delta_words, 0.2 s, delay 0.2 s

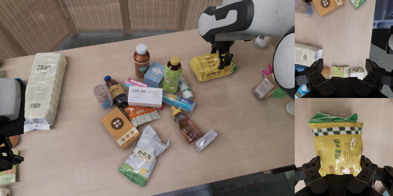R 288 701 531, 3 100 -9, 20 -10 -98, 76. L -286 446 124, -2 100 0, 22 1 -97, 85. Camera 770, 0 89 45, 100 0 0

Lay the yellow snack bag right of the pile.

R down 1 tipaway 0 open 9
